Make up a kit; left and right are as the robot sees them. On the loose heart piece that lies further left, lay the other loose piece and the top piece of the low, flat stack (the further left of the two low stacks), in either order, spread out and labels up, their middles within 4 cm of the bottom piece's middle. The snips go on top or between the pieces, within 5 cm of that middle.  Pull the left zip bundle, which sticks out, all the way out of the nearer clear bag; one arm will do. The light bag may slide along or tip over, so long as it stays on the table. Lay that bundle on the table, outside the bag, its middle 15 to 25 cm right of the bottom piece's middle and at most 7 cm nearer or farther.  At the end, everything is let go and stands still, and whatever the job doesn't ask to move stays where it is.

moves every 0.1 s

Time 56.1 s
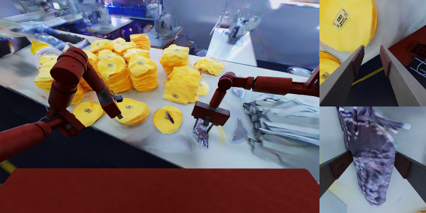C551 R560648324492598482409500540069e623550309 L449614327508600506554500416029e401587308 E500552

hold
hold
R501500500500500500521
R500500500500500500521
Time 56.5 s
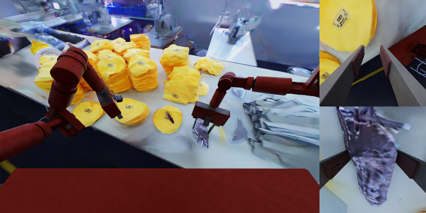C551 R561648324492598482408500540082e623550309 L449614327508600506554500416029e401587308 E500552

R500499500500500500507
hold
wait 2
R500484500
R500469500
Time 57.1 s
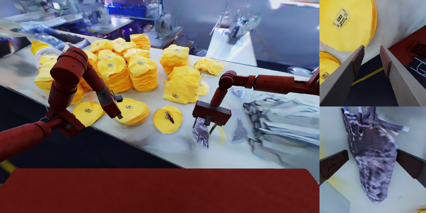C551 R561646323493598482408501540090e623549309 L449614327508600506554500416029e401587308 E500552

R504460499
R508456496
R512452495
R516449493
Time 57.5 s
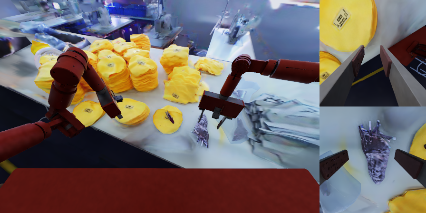C551 R564628322493598482408500540090e628538306 L449614327508600506554500416029e401587308 E500552

R510470496
R502492500
hold
hold
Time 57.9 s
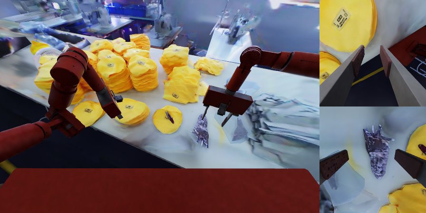C551 R566619321492598482409500540090e631534304 L449614327508600506554500416029e401587308 E500552

hold
hold
hold
hold
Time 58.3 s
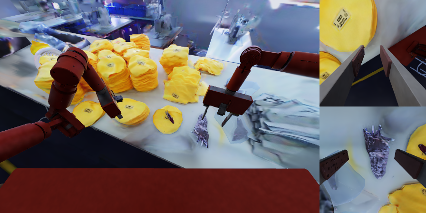C551 R566619321492598482409500540090e631534304 L449614327508600506554500416029e401587308 E500552

hold
hold
hold
hold
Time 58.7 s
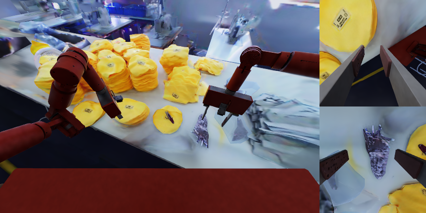C551 R566619321492598482409500540090e631534304 L449614327508600506554500416029e401587308 E500552

hold
hold
hold
hold
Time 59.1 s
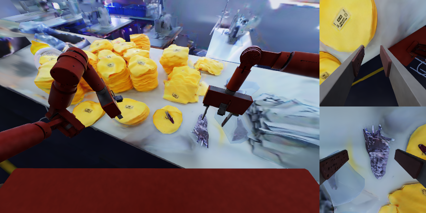C551 R566619321492598482409500540090e631534304 L449614327508600506554500416029e401587308 E500552

done
